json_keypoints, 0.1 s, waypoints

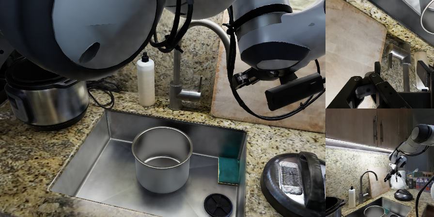R 646 -289 384, 51 40 -76, -69 72 -8, 59. Camera -55 -287 787, 77 25 -59, 31 -95 0
{"arm": {"points": [585.0, -336.2, 475.2, 673.2, -316.9, 386.9, 619.1, -260.3, 380.3]}}

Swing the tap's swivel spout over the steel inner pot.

{"arm": {"points": [613.3, -347.8, 477.1, 708.9, -314.8, 401.3, 655.3, -257.0, 399.9]}}
